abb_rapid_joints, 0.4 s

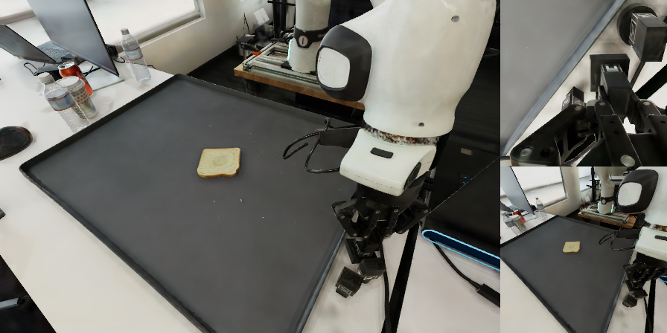R joints 5 50 33 -90 -40 143 19, 630 408 74, 17 13 -98, -60 80 0, 20. Camera 878 372 463, -54 -43 -73, -57 82 -6
MoveAbsJ [4.5,50.4,33.5,-89.7,-40.0,142.7,18.9], vmax, fine, tool0;
g_MoveTo 20.4;

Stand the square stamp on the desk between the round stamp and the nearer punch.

MoveAbsJ [4.6,50.7,33.4,-89.3,-40.0,142.6,18.7], vmax, fine, tool0;
g_MoveTo 0.4;
